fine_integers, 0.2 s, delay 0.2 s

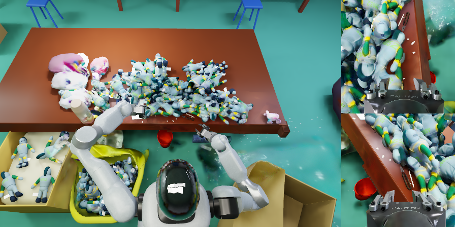R 561 -209 379, 71 29 -65, 66 -59 46, 41. L 669 145 426, 37 -47 -80, -89 7 -45, 57. Camera -81 33 1673, 51 -3 -86, -4 -100 1
56085,-20915,37937,23997,13582,12655,4120,66878,14544,42628,18987,-22809,9781,5684

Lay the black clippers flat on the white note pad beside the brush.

59398,-21647,37175,25366,16017,9631,4080,66850,14525,42612,18993,-22812,9788,5816
